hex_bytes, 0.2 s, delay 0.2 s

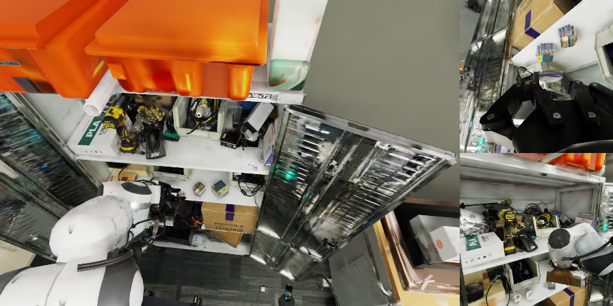R -211 896 469, 58 73 37, -56 3 83, 42. Camera 1122, 0 79 62, 100 0 0

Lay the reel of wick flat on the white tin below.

8B48B984E7C280C7CBFAC
